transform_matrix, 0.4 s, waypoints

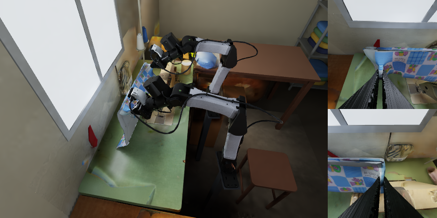R 395 -256 336, 77 -19 -61, -23 -97 1, 9. L 467 109 342, 79 -18 -59, -21 -98 2, 8. Camera 337 680 964, -1 -68 -73, -100 1 0
right matrix: 0.600 -0.230 0.766 0.395 -0.132 -0.973 -0.189 -0.256 0.789 0.012 -0.614 0.336; gripper: 0.009
left matrix: 0.579 -0.207 0.789 0.467 -0.107 -0.978 -0.178 0.109 0.808 0.018 -0.588 0.342; gripper: 0.008

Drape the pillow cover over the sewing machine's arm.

right matrix: 0.556 -0.172 0.813 0.385 -0.092 -0.985 -0.145 -0.296 0.826 0.005 -0.564 0.356; gripper: 0.000
left matrix: 0.546 -0.164 0.822 0.457 -0.075 -0.986 -0.147 0.059 0.834 0.018 -0.551 0.362; gripper: 0.000
